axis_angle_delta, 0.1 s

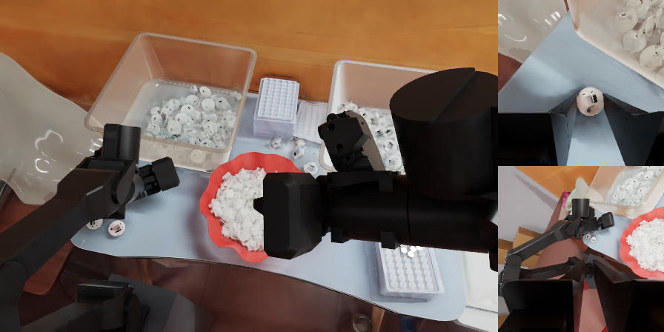R 157 98 322, 5 83 -55, 51 -50 -70, 10. L 248 398 30, 39 31 -87, 61 -79 -1, 31. Camera 27 82 636, 48 13 -87, 26 -97 -1

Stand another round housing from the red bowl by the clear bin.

right position: 0.0 0.0 0.0; gripper: 1.0
left position: 0.1 0.0 -0.3; rotation: -0.01 -0.39 0.92 0.4; gripper: 2.8
